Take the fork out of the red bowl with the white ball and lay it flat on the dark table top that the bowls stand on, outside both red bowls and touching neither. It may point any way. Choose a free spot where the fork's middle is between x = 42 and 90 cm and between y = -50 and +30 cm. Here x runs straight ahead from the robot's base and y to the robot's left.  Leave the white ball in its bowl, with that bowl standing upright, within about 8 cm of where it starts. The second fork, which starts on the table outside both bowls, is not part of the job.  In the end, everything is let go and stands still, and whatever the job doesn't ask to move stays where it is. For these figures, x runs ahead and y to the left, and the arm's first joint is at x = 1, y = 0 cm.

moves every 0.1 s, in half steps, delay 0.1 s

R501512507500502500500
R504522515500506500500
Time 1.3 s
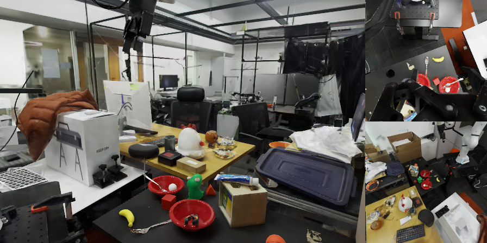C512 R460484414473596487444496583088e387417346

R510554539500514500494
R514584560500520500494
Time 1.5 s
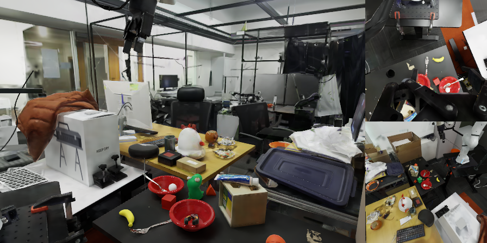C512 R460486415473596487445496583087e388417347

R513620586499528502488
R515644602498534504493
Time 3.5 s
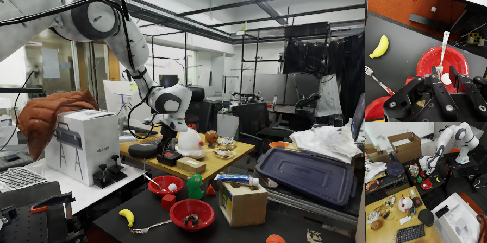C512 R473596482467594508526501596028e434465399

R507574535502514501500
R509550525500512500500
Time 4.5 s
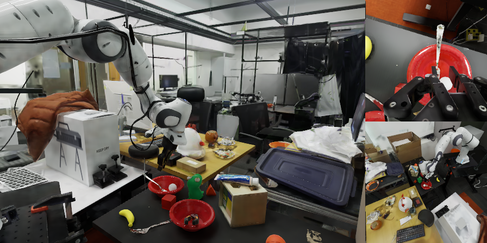C512 R473609487467594511532500595028e436476404

hold
hold
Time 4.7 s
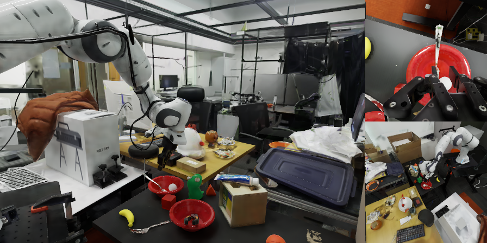C512 R473609488468594511533500594028e435476404

hold
hold
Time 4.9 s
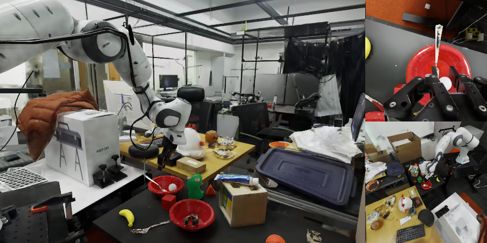C512 R473609488468594511533500594028e435476404

hold
hold
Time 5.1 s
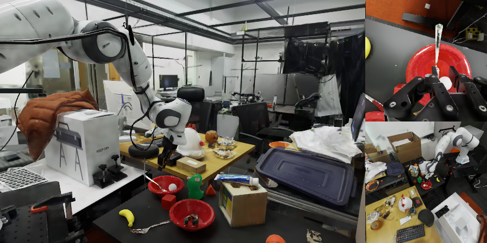C512 R473609488468594511533500594028e435477404

hold
R497510501
R496522500
R490554504
R485582509
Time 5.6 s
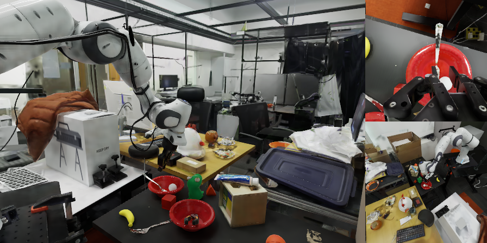C512 R473610487468594511533500594028e435478404

R482594512
R480596516
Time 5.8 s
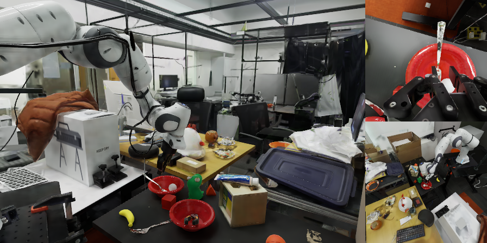C512 R472616487468594510534501594028e435481405

R480586517
R481574520
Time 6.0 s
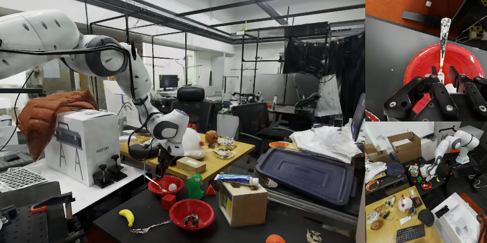C512 R470623487468594510533501594028e435486407

R485554520
R490538518
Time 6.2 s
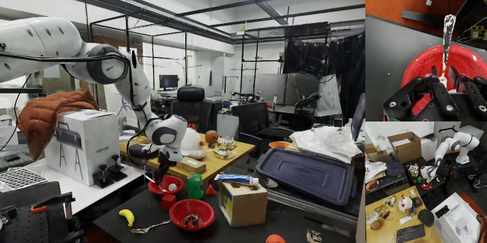C512 R469629488468594510533501594028e435491408

R494520515
R497506512
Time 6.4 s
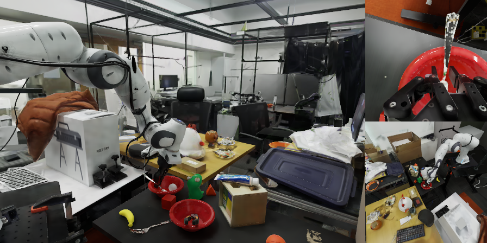C512 R468632489468594510533501594028e435494408

R498500510
R499498508
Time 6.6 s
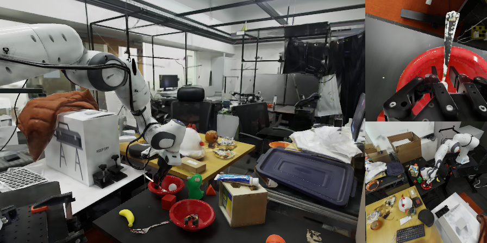C512 R468633489468594510533501594028e434495408

R497498507
R495500507
